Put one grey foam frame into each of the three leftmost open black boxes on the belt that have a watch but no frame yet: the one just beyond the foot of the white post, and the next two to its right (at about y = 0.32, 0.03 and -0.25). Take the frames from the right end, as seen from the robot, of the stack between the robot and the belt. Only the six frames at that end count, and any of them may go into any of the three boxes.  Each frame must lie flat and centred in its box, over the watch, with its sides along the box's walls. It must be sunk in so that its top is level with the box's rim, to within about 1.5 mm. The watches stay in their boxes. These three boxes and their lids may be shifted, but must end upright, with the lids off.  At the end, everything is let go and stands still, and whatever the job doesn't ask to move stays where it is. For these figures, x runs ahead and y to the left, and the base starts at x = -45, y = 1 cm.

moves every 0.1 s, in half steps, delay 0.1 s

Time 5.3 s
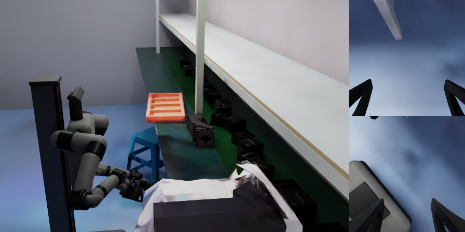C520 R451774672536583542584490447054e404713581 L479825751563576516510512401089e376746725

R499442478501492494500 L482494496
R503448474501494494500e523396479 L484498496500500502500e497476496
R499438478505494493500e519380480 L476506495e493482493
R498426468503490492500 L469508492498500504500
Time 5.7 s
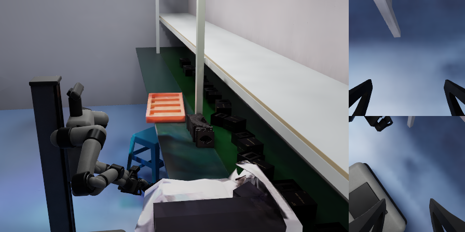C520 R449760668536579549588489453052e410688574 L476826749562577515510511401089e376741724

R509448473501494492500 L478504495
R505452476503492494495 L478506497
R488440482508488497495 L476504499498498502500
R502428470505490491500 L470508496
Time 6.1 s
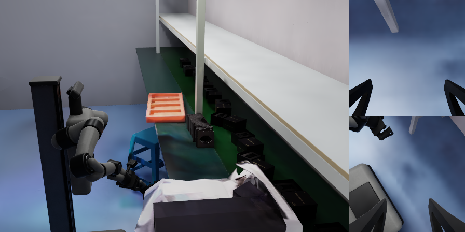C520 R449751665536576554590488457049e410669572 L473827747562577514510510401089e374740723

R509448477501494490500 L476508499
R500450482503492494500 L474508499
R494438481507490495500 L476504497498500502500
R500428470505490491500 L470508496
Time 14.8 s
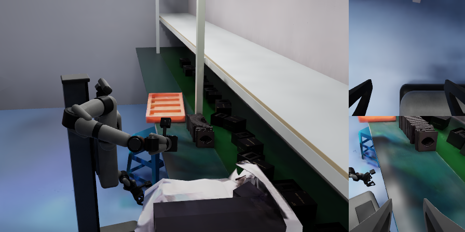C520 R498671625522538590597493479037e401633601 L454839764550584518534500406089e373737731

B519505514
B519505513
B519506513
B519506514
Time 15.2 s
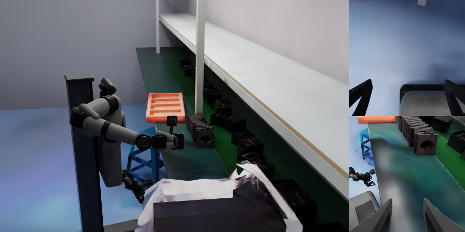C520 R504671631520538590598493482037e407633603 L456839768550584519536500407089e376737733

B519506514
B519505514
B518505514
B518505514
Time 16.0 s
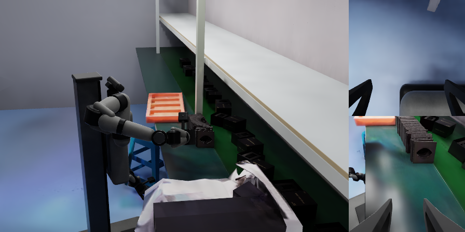C520 R515671642514538591599493488037e420633609 L458839777549584523542500409089e381737737

B519506514
B519506514
B519506514
B519505514
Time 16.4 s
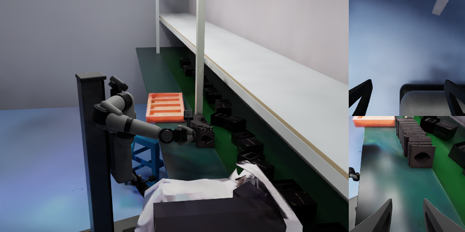C520 R520671648512538592599493490037e426633612 L460839781548584524544500410089e384737739

B519505514
B519505514
B519505514
B519505513
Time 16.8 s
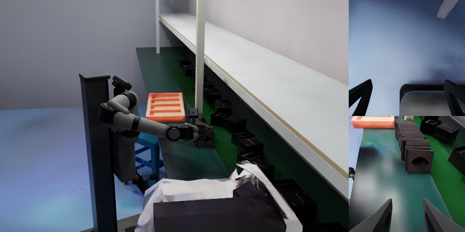C520 R525671654509538592600493493037e433633616 L461839785547584525547500412089e386737741

B519505513
B519505514
B519505514
B519505514
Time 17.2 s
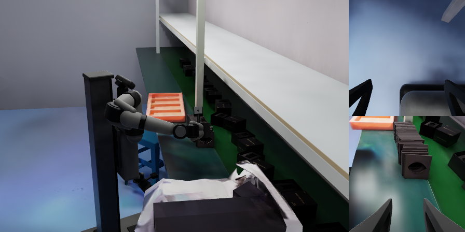C520 R530671661506538592600493496037e439633619 L462839790546584527550500413089e389737743

B519505514
B519506514
B519506514
B519506514
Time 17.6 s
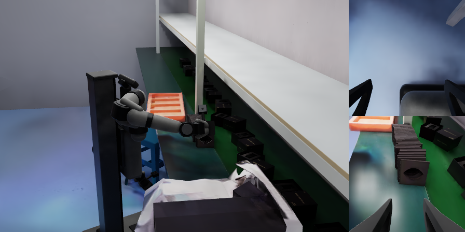C520 R536671668503538593600493500037e446633624 L463839795546584528553500415089e392737746

B519505514
B519505514
B514504510
B509503505
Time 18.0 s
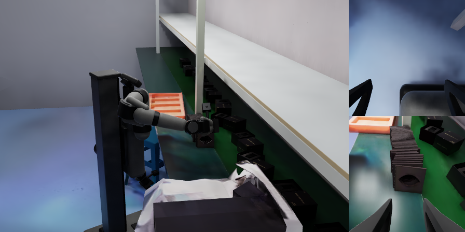C520 R540671675500538593600493503037e451633627 L464839799545584530555500417089e393737748

hold
hold
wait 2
R504512508500502500500e506500499
R510546531501506503500e518500498
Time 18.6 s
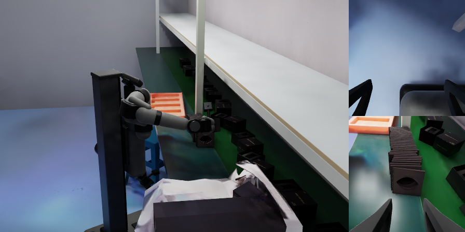C520 R541671676500538593600493503037e454633629 L464839800545584530556500417089e394737749

R515584561501510506500e536502497
R505608583500508507500e549504499
R494606585500508507500e550504500
R486586570499506504500e542504502
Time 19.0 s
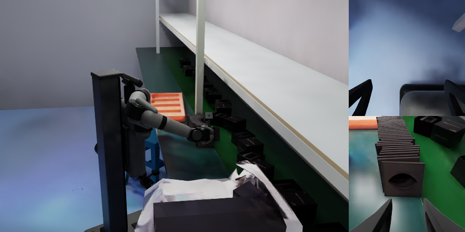C520 R543691689506537593600499494037e460634628 L464839800545584530556500417089e394737749

R488552547501504503500e528502502
R495516521e512500501
R500500507
R501496503
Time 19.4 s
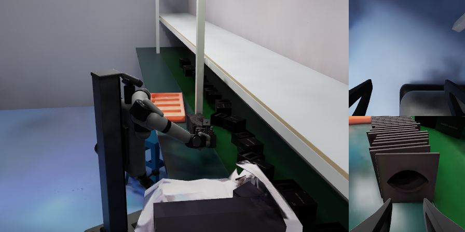C520 R541698695507537592600501492037e464634629 L464839800545584530556500417089e394737749

R501496503
R501496503
R501496503
R501496503
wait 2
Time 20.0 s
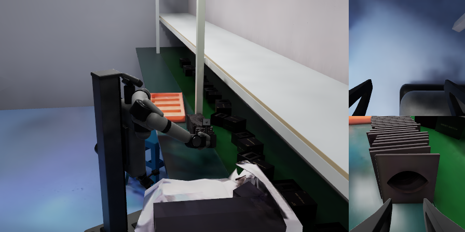C520 R541698695507537593600500492037e465634629 L464839800545584530556500417089e394737749

hold
R500508522
R503518543501496498500
R497520551502494501500
R498520542
R499516531
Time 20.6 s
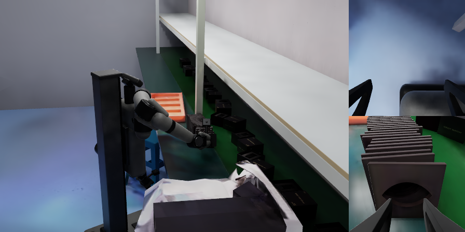C520 R542701702507536593600499493037e470634629 L464839800545584530556500417089e394737749

R498516528
R496510517
R494504508
hold
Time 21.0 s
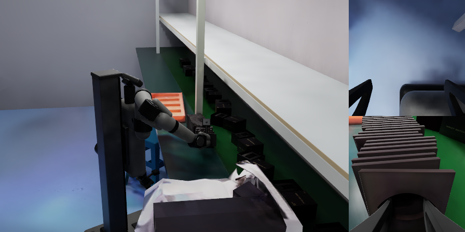C520 R542702707506536593600499494037e473634630 L464839800545584530556500417089e394737749

hold
R500502500502500501509
R500502500502500501509
R500502500499500502523
R501502498499500502519
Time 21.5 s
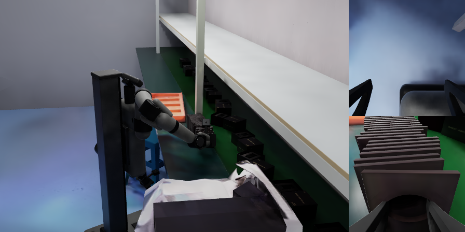C520 R542703707506536593600499494053e474634630 L464839800545584530556500417089e394737749

R501498498500500500511
R500500500500500500508
R502492494500500500508
R503484488500500500508
R500460471497500501508
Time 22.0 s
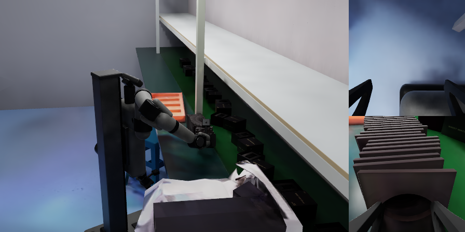C520 R541703707505536593600500495055e471634630 L464839800545584530556500417089e394737749

R499436458496500499508
R504404459486498495508
R504396459475496498508
R521424454476490496508
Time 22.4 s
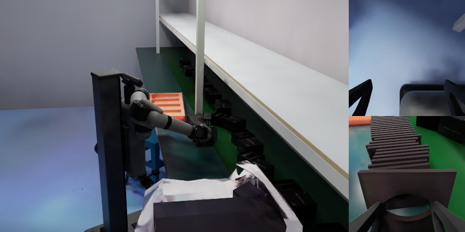C520 R543687698504547588600500495055e463634628 L464839800545584530556500417089e394737748

R534470446479486498508
R539500446479486503508
R540498455480482501508
R545498455479480498508
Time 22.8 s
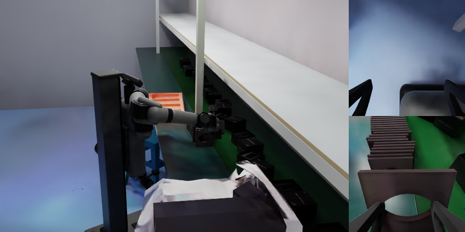C520 R550683689499558582600498503055e464633628 L464839800545584530556500417089e394737749

R546504454481480499508
R545502455481480499508
R546504454479480498508
R545504455481480497508
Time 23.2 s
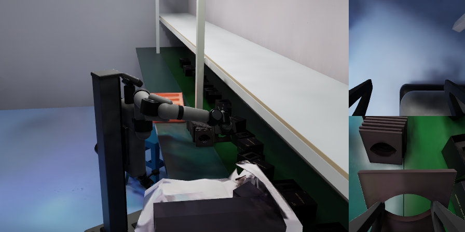C520 R560683678491569572599498515055e476631631 L464839800545584530556500417089e394737749

R545506455481480497508
R546508454478480497508
R541508460481482497508
R541510460482482495508
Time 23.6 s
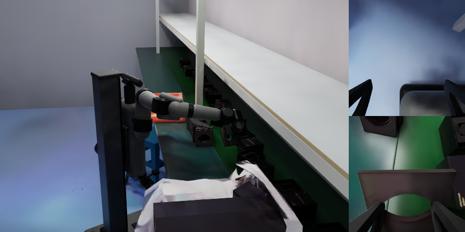C520 R570684668486579560596497527055e487631635 L464839800545584530556500417089e394737749

R543512454477482494509
R536510461480486494508
R536512464480484494508
R542514456476480493509
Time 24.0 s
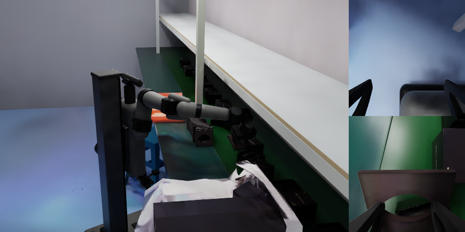C520 R580686657485588545592496539055e498633640 L464839800545584530556500417089e394737749

R533510465482486495508
R531514468483486496508
R536510461480484494509
R533506465482486495509 L503492499
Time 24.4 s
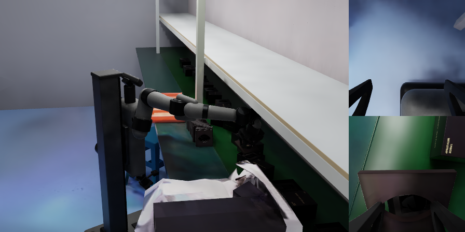C520 R587688650487594532589496546055e506635644 L462841799543585530556500417089e395736749

R516500484490490501508 L516482506
R513502487492492502508 L509496501e520484506
R513502480488492499509 L499504494
R515498481491492499509 L498506496
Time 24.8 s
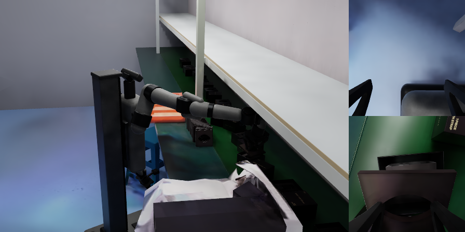C520 R592689645489597523586497552055e513634648 L464838801544584530556500417089e399731751

R511504483493492500508 L495510497e538472516
R507504486493494503509
R507500490494494501509 L510490507
R507500490493494500509 L504500505
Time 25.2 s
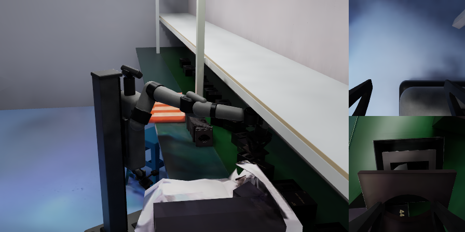C520 R595689642491598519584497555055e518634650 L463838799544585529556500417089e403728752

R505504486492494502508 L497510498
R505502486494494501508 L494510498e525484512
R500500493498498503509
R496498495498498503509 L506496502
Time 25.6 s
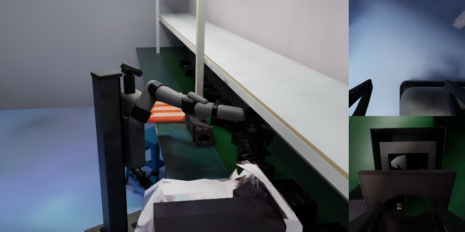C520 R597690640492598515582498557055e519634650 L463838800544585530556500417089e405726753

R497498498498498503508 L499504497
R497494493499500502508 L496506495
R497494491499500502509 L499504497
R496494492499500502509
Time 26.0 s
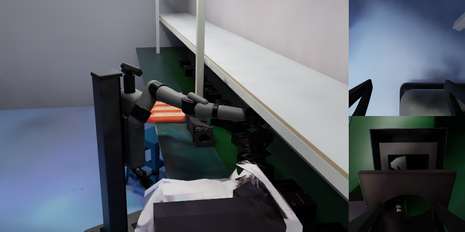C520 R596691640491599514582499557055e519635650 L463839800544585530556500417089e406726753

R499494497499500502508
R500498500499500502508
R500498500500500500509
R499498497500500500509
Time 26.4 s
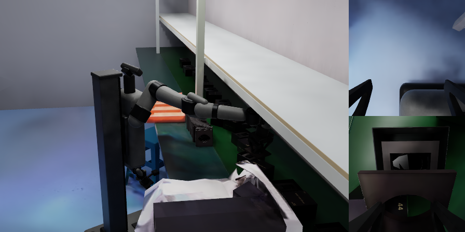C520 R596691640490599514582500557055e519635649 L463839800544585530556500417089e406726753

R499496497500500500508
R500498500500500500508
R500498500500498500509
R500500500500500500509
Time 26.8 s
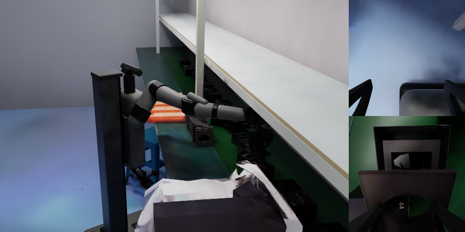C520 R596691640490599514582500557055e518634649 L463839800544585530556500417089e406726753

R500498500500500500508
R500498500500500500508
R502498501500500500509
R498498511495500489509
R494500523492500480508
R495490525491500474509
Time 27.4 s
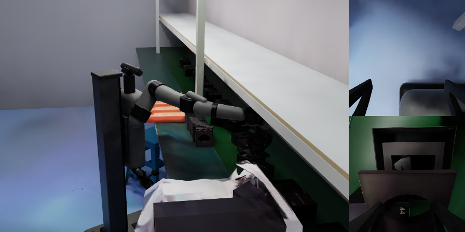C520 R594695643493599510581500558055e514631646 L463839800544585530556500417089e406726753

R502478518491502470509
R497488515487502472509
R492498519488500475509
R494498520491498477509
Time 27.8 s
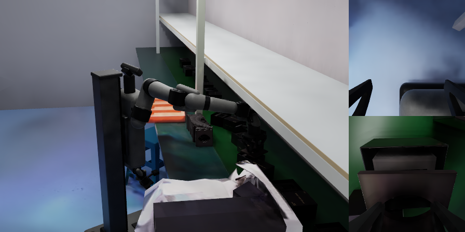C520 R593694647511599501581490558055e503623641 L463839800544585530556500417089e406726753

R500490514493500481509
R501502506496502488509
R502514504501500496509
R501518498500500500509
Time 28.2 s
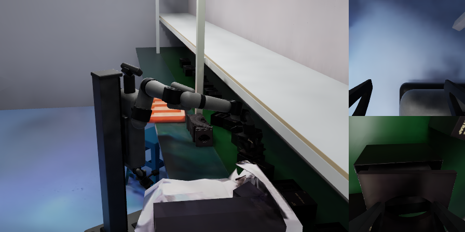C520 R593694650519598499580485559055e498620639 L463839800544585530556500417089e406726753

R502514501500500500509
R498512499501500498509
R498510499501500498509
R496502499499500497509
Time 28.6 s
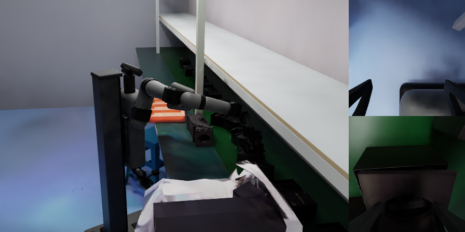C520 R592696649519598499580485559055e498621638 L463839800544585530556500417089e406726753

R494498501499500497509
R492502502501500503509
R492504502501502510509
R492508502502502516509
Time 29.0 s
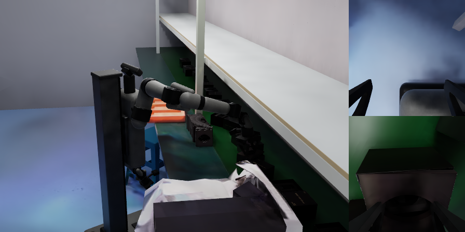C520 R590697649517599498581487558055e498621638 L463839800544585530556500417089e406726753

R493510503503500517509
R494514506504498519509
R491516506503498521509
R493520507502498516509
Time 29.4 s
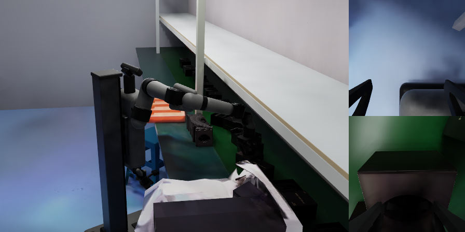C520 R589698649505600500582496557055e502622640 L463839800544585530556500417089e406726753

R497522508499498512509
R497524505499498509509
R497526505500498507509
R498514503501500503509
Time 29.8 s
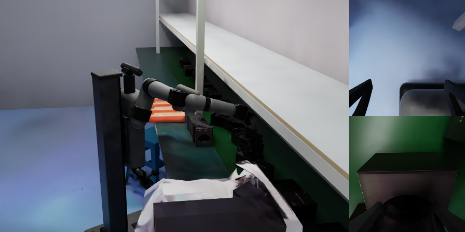C520 R590699649502600501582498557055e504624641 L463839800544585530556500417089e406726753

R498504503498500499509
R498502503499500497491
R498502503501498498491
R498504503500498500494
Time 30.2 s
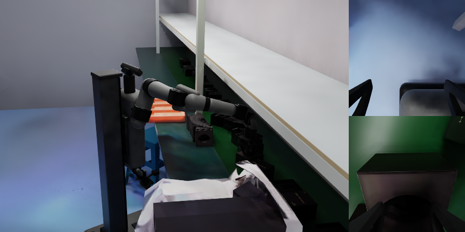C520 R590699649502600500582498557047e504623641 L463839800544585530556500417089e406726753

R501502503
R501502503
hold
R500500500
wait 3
R500488500
R499476502
R502468501501500503500
R506460499499498504500
